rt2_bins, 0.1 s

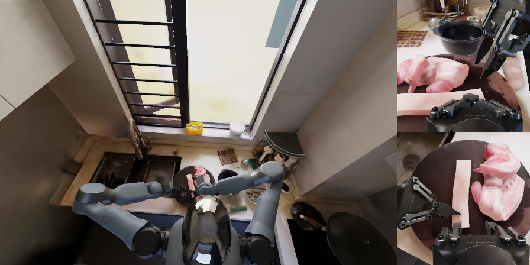R 337 37 319, 31 15 -94, 42 -91 0, 44. L 347 78 279, 23 -79 -57, -96 -28 0, 0. Camera -56 25 1433, 64 4 -76, 8 -100 2

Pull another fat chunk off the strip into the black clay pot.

0 126 132 126 127 128 130 145 128 128 128 128 128 128 255
